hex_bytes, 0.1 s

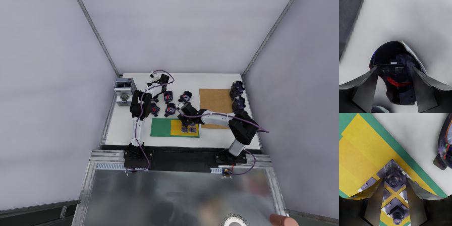R 84 928 420, -36 85 38, 73 0 69, 36. L -174 912 679, -55 64 54, 83 33 46, 53. Camera 966, -3 88 47, 100 3 0

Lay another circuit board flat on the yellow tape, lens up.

800800800800800800971800800800800800800657
